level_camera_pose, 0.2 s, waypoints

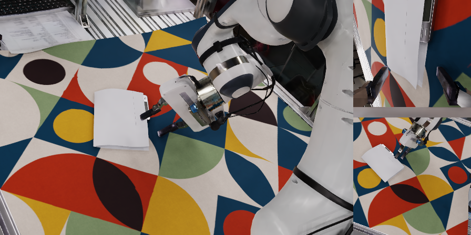R 121 747 726, -71 68 -17, 67 73 16, 81. Camera 793, 17 69 71, 97 -24 0
R530687431429568483567573516081

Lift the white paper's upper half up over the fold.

R524685432429569482567573516081
